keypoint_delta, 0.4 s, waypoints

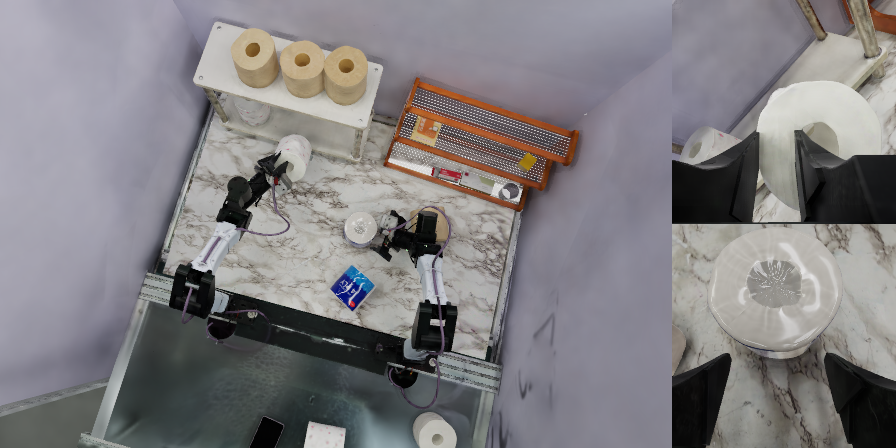R 137 1444 221, -82 48 31, 36 1 93, 89. L -156 1292 430, 70 9 71, 55 57 -61, 30. Camera 1522, 0 98 18, 100 0 0

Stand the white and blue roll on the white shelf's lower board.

R448509520499501497504502505 L488501576413489572430542527
